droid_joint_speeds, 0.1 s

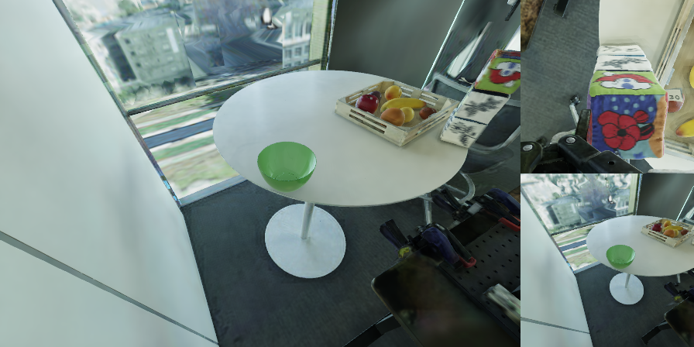R joints 2 -25 -27 -133 -12 110 48, 379 -206 313, 0 1 -100, 92 40 1, 88. Camera 153 539 448, 65 -26 -71, -44 -90 -8

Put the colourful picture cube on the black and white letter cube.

[-0.02, -0.02, 0.02, 0.00, -0.01, -0.04, 0.04, 0.00]
